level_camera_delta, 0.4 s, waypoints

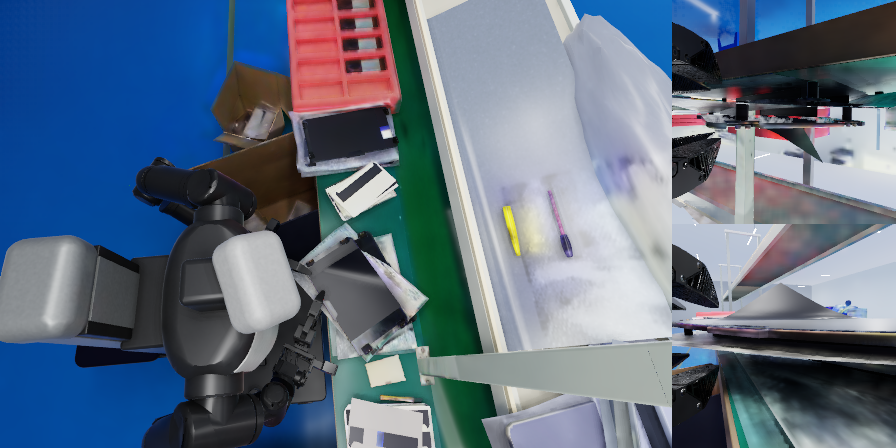R -42 1169 209, 38 13 92, -5 99 -12, 59. L -85 1170 276, 92 1 -39, 1 -100 0, 56. Camera 1214, 0 93 36, 100 0 0

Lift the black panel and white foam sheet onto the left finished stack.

R504496507508501497462 L510494499500500499463
